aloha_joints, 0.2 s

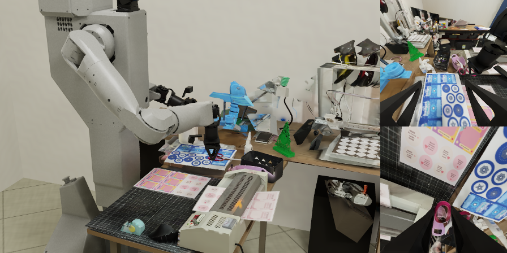R joints -57 -23 91 98 42 32 78, 438 78 131, 5 0 -100, -36 93 -1, 33. L joints -52 4 4 -143 6 22 1, 319 240 264, 93 -3 -37, -3 -100 1, 89. Camera 955 -1659 933, -32 88 -34, 94 34 0
[-0.914, 0.073, 0.076, -2.495, 0.108, 0.393, 0.014, 0.99, -0.992, -0.405, 1.587, 1.718, 0.737, 0.563, 1.369, 0.37]

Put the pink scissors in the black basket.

[-0.914, 0.073, 0.076, -2.495, 0.108, 0.393, 0.014, 0.99, -1.009, -0.184, 1.516, 1.436, 0.623, 0.389, 1.466, 0.26]
